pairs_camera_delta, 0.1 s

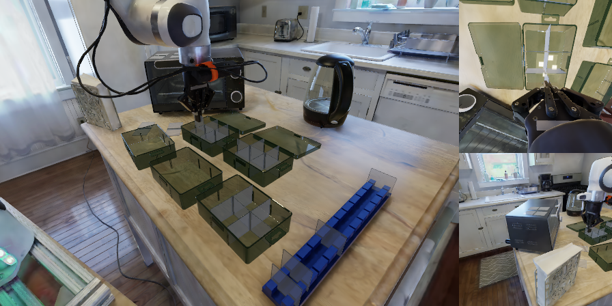R -99 -113 763, -2 83 56, -72 37 -58, 2. Camera 384, -4 -84 -54

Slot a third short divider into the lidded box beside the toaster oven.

position x=-1 y=+4 z=+1 rotation rx=+0.1 ry=+0.1 rz=+0.1 grip=-2
